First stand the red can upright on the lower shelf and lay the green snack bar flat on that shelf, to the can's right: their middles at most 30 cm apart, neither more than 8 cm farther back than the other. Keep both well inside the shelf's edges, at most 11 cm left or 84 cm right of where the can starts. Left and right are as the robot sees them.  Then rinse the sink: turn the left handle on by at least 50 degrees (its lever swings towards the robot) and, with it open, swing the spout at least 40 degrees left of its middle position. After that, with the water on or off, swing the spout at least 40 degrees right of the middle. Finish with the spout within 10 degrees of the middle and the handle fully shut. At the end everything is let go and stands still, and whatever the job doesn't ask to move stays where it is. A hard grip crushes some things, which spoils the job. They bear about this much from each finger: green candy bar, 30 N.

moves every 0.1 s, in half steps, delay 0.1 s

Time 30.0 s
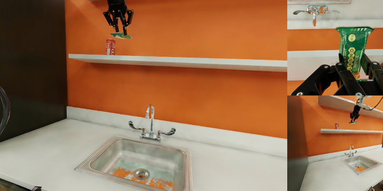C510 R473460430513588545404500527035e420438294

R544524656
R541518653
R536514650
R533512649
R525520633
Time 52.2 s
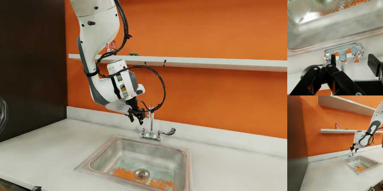C510 R495573435530589535419504559060e449448327

R494586576502500506500
R506580579502498506500
R505574575502498506500
R500570568502498506500
R487560551502500506464
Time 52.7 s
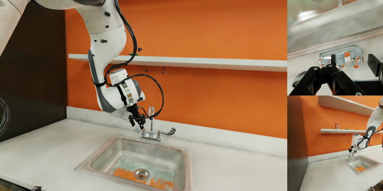C510 R498581444531589535420504560060e453455336

R474550538502502506464
R462542532502512506466
R452536530503518508477
R444534536502530509487
R442536540502540509500
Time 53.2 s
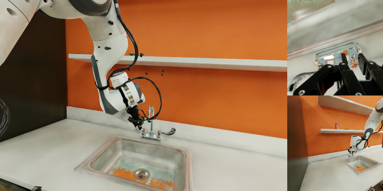C510 R497584449532588535425501566025e453458341

R439536548505548509500
R436538555506554511500
R441540561507558512500
R443542567507560512500
R450544569507558512500
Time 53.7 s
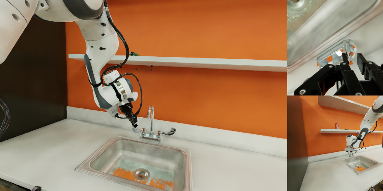C510 R492583455539588527449496586023e447460346

R456548570507556512500
R462550565506548511500
R467552559507542509500
R471552551505534509500
R472554542503528508500
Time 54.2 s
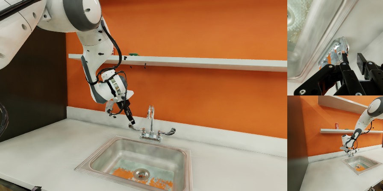C510 R489582464544588519479490597023e444464352

R473554537501522507500
R472554532501518507500
R471552528501516507500
R469554525499514508500
R469554519498512507500
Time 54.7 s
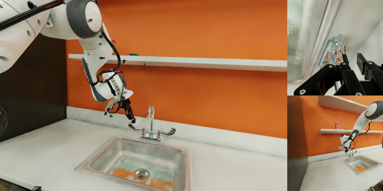C510 R490582468546588516492486599023e443468356

R467554516498510507500
R467554513498508507500
R466554509496506508500
R467554506495504507500
R468554505495502507500
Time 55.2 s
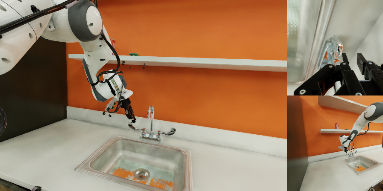C510 R490582470546588515496485599023e443470358

R465554504495502507500
R470548503497500505500
R470542501497500505500
R484524500
hold
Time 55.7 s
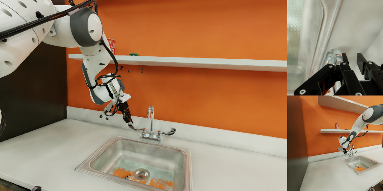C510 R485589471544589512497488599023e442473360

R510490500
R512488499
R509488498
R505492496
R502494496
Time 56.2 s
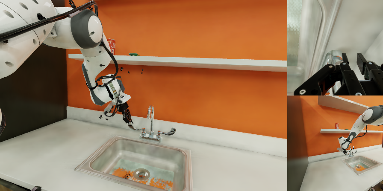C510 R486589471544589512498487599023e442474361

R498494497
R496494495
R496494495
R496496495
R496498495
R496500495
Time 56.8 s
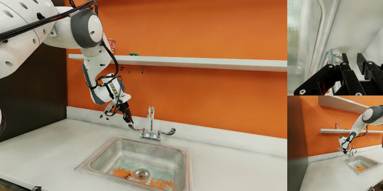C510 R486588471544589513498487599023e442473361

R498500494
R498500494
R499500496
hold
hold
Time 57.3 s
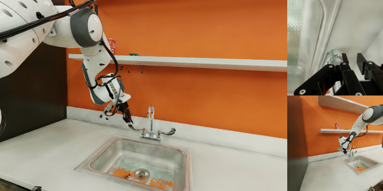C510 R486588471544589513497487599023e442473360

hold
hold
R498500497500496500536
R497498492500490500536
R490494490500488500534
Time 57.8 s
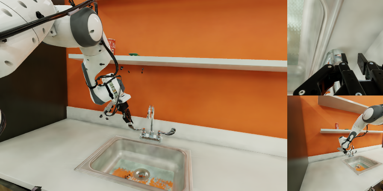C510 R486588470544589512496488599031e442472360

R487490490500486500524
R469478493502490499514
R455466497502494499500
R441444493500492497527
R435428485499492493527
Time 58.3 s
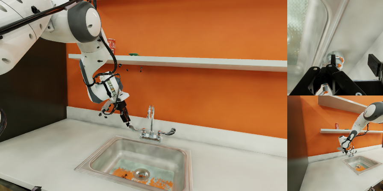C510 R481586469542590514491488599060e441469357

R453410453496486488527
R473400427493482485518
R495392400492476483508
R507386385492474481500
R512384376492472481500
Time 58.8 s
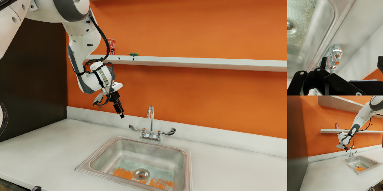C510 R473570462545588517480492598087e436457347

R512384373495472481500
R510392383496474482500
R507402395498474484500
R504424421501478489500
R504442444504482492500
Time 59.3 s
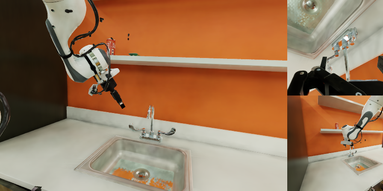C510 R475551441551584519465500594087e430443325

R505466471503488495500
R505480491505492496500
R508490507504494499500
R507494515504496499500
R509494518506496501500
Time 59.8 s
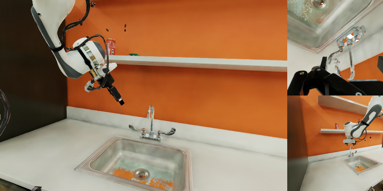C510 R474546434553582521460502592087e427440315

R508492519506498501500
R508494517
R505494513
R503496513
R500498510
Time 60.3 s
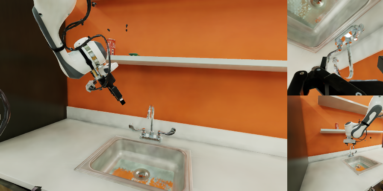C510 R475545435552582523459500591087e427440315

R499500508
R498502507
R499504506
R498504504
R500504503
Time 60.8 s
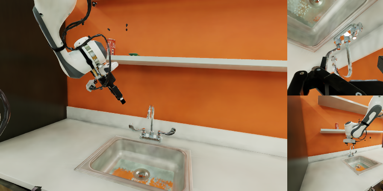C510 R475545436552582524459500591087e428440315

hold
hold
hold
hold
hold
R499516506500500500478
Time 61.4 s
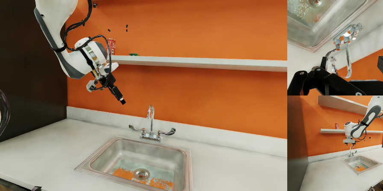C510 R475545437552582524459500591087e428440316

R500532513500498503478
R499562528501496507481
R499588544501494512491
R500610558501494514500
R501624566501494517500
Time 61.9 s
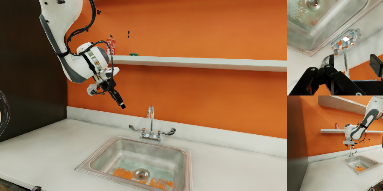C510 R475553439549584524456500590065e430442322

R504628570502494519500
R507626573502496519500
R522612567504496515500
R532596564504498512500
R545574554503498508500
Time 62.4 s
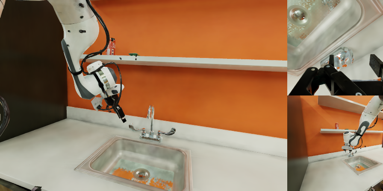C510 R475575449540588524453497588065e436451338

R550558547504498505500
R553546542
R552540538
R547536531
R542532528
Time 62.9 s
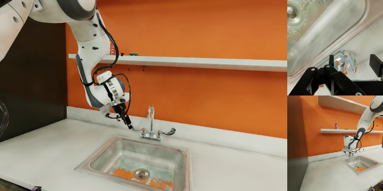C510 R484586455539589524454497589065e442460348

R527522522
R515512516
R507504512
R503500508
R502498503
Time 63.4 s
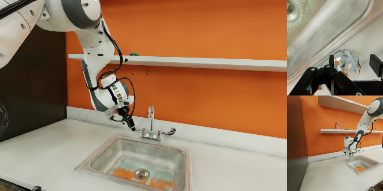C510 R488589458539589525453496588065e444463351

hold
hold
R496502498
R496502498
R496502498
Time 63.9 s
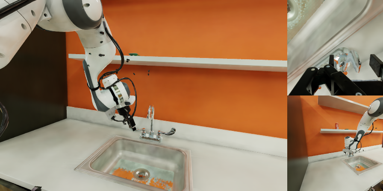C510 R488589459538589526452495588065e445464351

hold
hold
hold
hold
R499500498500502500460
R500500500500504500460
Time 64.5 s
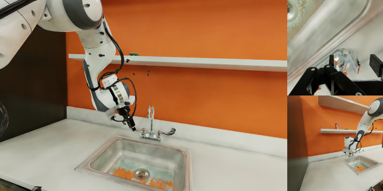C510 R488589459538589526452495588064e445464351

R498500504501508502461
R496500508501512502471
R494500515502520503482
R492500522502528503492
R491500530502534503500
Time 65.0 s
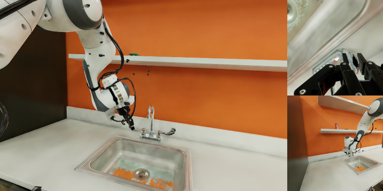C510 R488589459538589526455493589023e445464352

R488502537504538502500
R488502540504540502500
R489504541505542503500
R494504541505540503500
R495504539504536502500
